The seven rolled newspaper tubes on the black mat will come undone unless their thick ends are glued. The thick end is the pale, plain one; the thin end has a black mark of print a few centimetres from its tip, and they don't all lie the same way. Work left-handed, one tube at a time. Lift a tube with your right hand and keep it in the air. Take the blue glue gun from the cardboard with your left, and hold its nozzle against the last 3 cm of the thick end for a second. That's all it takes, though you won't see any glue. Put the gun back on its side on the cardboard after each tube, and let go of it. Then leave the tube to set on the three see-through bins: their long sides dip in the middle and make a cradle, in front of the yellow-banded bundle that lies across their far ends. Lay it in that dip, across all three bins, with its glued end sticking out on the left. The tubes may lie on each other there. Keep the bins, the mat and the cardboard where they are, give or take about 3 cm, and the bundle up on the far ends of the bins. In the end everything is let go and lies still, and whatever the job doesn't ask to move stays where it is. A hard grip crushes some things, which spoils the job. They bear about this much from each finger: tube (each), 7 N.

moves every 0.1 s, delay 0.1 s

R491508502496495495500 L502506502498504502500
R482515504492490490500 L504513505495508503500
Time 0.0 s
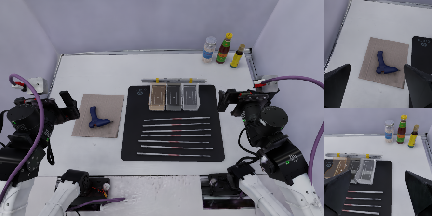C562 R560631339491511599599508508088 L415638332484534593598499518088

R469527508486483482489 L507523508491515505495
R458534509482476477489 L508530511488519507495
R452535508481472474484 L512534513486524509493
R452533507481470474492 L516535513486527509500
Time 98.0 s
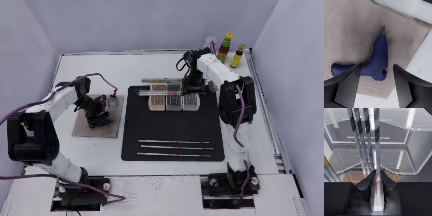C562 R525699377496600498500498400006 L427703347533594507529497404053

R499501501 L500488500
L500491501
L500497500
hold
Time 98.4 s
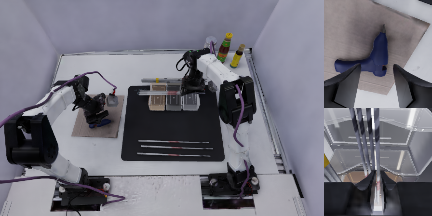C562 R525699378495600499500499400006 L427700347533594508529498404053

hold
hold
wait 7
R500499501500500499513
R500499501500500500513
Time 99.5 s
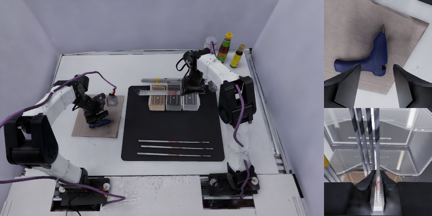C562 R525699378495600499500499400007 L427700347533594508529498404053

R500499501500500500511
hold
R500489498
R500479494
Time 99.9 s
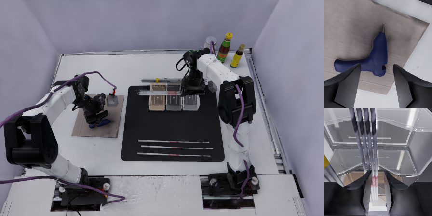C562 R525699378495600499500499400019 L427700347533594508529498404053

R501472484500487499500
R501466475500473499500
R500467464501453500500
R499468457502437501500
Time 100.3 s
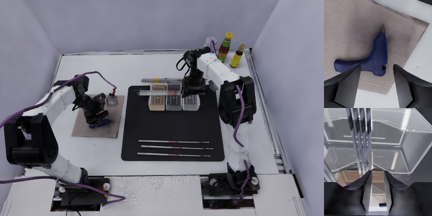C562 R526697374497600496511496401019 L427700347533594508529498404053

R499472453503426501500
R502480449502421501500
R505489447501419500500
R506492448501418500500
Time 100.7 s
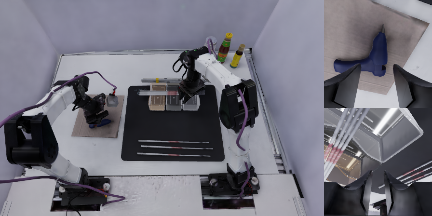C562 R524692363498600495568498427019 L427700347533594508529498404053

R506495452503417501500
R504496457504417503500
R502500462505418504500
R501503467505418505500
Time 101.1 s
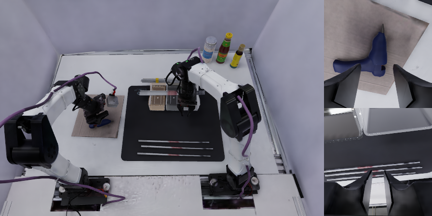C562 R526694346503600491600497495019 L427700347533594508529498404053

R501507469505418506500
R500509471505418506500
R498510473505419507500
R496510474505419508500
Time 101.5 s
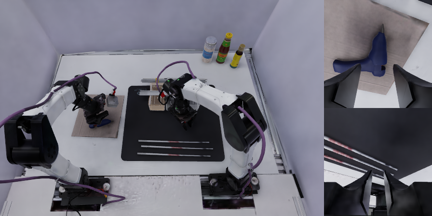C562 R527698332506600493576500566019 L427700347533594508529498404053

R494509478504429508500
R494508482504439508500
R492505489504459507500
R492504492503475506500
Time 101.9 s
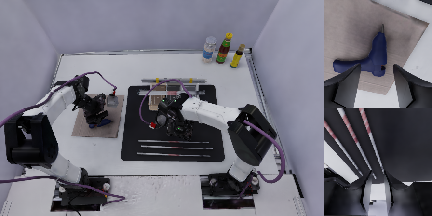C562 R528702322506600495519503598019 L427700347533594508529498404053

R492501498503487505500
R493499500503493505500
R494497501502496504500
R495496501502497504500
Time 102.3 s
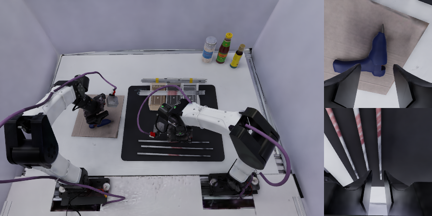C562 R528704321505600497506503600019 L427700347533594508529498404053

R495496500502497504500
R495496500502497504500
R496496500502498503500
R497498499
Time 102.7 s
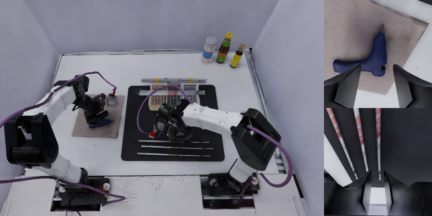C562 R527703321503600498504501600019 L427700347533594508529498404053

hold
hold
hold
hold
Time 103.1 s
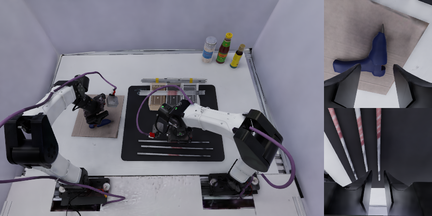C562 R526703321501600499503501600019 L427700347533594508529498404053

hold
R499511500 L505507501500499500500
R499521501499499500500 L509515502500498500500
R499520501 L509514503
R498523502 L508515505
R497523503 L506513507502497501500
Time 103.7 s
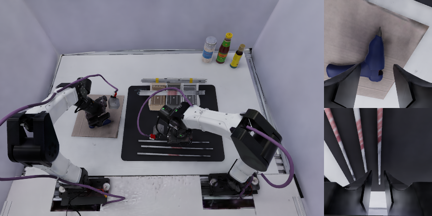C562 R527706321501600499503500600019 L428704346533594506531495405053

R498524502 L504513506503497501500
R499520502 L504511506502498501500
R498513502 L502509506503498501500
R498508502 L500508507
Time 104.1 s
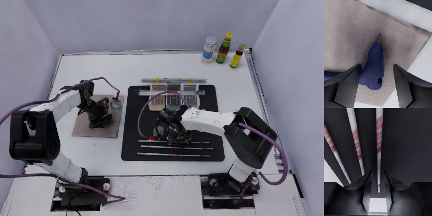C562 R526711321501600499502501600019 L429708346533594507532496405053

R499506501 L500509505
R501506500 L499509505
R501506500 L499509504
R502506499 L498508504
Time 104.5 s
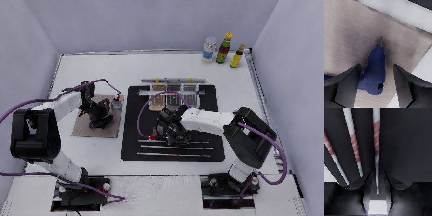C562 R526712322500600500502500600019 L429711346533594508533496406053

R502505499 L499505504
R501502500 L500502505
L500501505
L500501504
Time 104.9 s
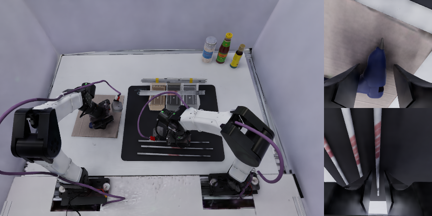C562 R526713321502600499502501600019 L429712346533594508533497406053

L500501503
L500501503
L500501502
L499501502
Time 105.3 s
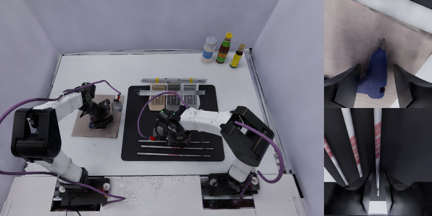C562 R526713321502600499502501600019 L429712347533594509533497406053

L498501501
L498501500
hold
hold
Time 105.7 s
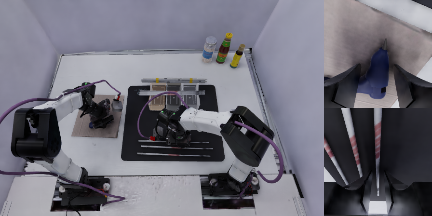C562 R526713321502600499502501600019 L429712347532594510533498406053

hold
hold
R499500500500500500488
R499500500500500500488
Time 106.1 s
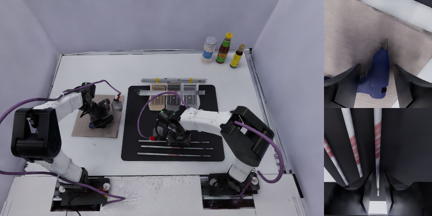C562 R526713321502600499502501600017 L429713347532594510533499406053

R499499501500500500492
hold
hold
hold
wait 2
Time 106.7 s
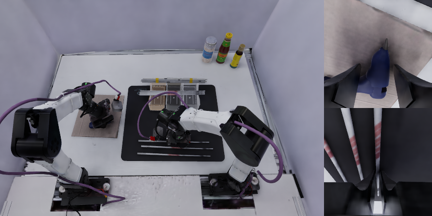C562 R526713321502600499502501600006 L429713347532594510533499406053

hold
hold
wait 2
R501486500
R501473501
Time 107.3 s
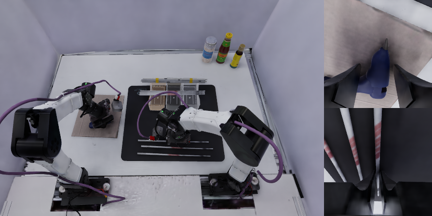C562 R526713322502600499502501600006 L429713347532594510533499406053

R501458517 L500500500499500500460
R502448531 L500500500500500500460
R505447547 L501500499499500499460
R508454552 L501500499499500499464
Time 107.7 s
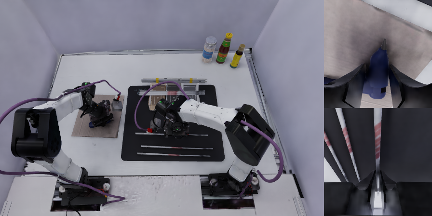C562 R523701329499600501503499600006 L429713348532594511533499406037

R512467553497497496500 L501486499499500499464
R513476552495496495500 L501471499499501499464
R512485544495495495500 L510453498498492501490
R511491536496496496500 L518437501499484502490
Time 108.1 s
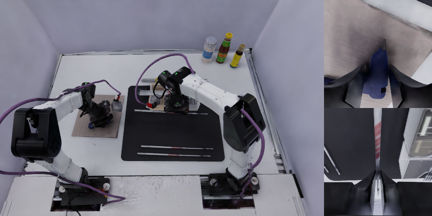C562 R523690350498600503504497600006 L429711346531595507534495406037

R510498516496496496500 L534433501500472504490
R508500503496497497500 L545436497499464504490
R507500497497498498500 L550446492497457505490
R505499497 L551452490495453505490
